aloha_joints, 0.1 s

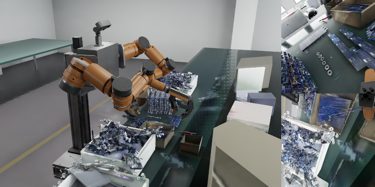R joints -28 56 45 -100 9 80 44, 582 -220 232, -22 -8 -97, -88 44 17, 39, tips -95 -77 146, -95 -114 151, -72 -132 148, -38 -90 41, -19 -109 34. L joints -128 -69 -17 111 111 28 75, 185 51 53, 54 -5 -84, 0 -100 5, 45, tips -97 75 148, -100 120 150, -75 138 150, -36 90 43, -18 109 35. Camera 855 -1678 901, -32 88 -34, 94 34 0
[-2.228, -1.212, -0.290, 1.938, 1.939, 0.497, 1.304, 0.30, -0.097, 0.075, 0.148, -0.100, 0.120, 0.150, -0.075, 0.138, 0.150, -0.036, 0.090, 0.043, -0.018, 0.109, 0.035, -0.496, 0.984, 0.777, -1.753, 0.164, 1.390, 0.767, 0.26, -0.095, -0.077, 0.146, -0.095, -0.114, 0.151, -0.072, -0.132, 0.148, -0.038, -0.090, 0.041, -0.019, -0.109, 0.034]

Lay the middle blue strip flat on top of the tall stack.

[-2.260, -1.220, -0.249, 1.933, 1.858, 0.503, 1.429, 0.29, -0.096, 0.075, 0.148, -0.100, 0.120, 0.150, -0.075, 0.138, 0.150, -0.037, 0.090, 0.043, -0.018, 0.109, 0.035, -0.496, 0.984, 0.777, -1.753, 0.164, 1.390, 0.767, 0.25, -0.095, -0.077, 0.146, -0.095, -0.114, 0.151, -0.072, -0.132, 0.148, -0.038, -0.090, 0.041, -0.019, -0.109, 0.034]
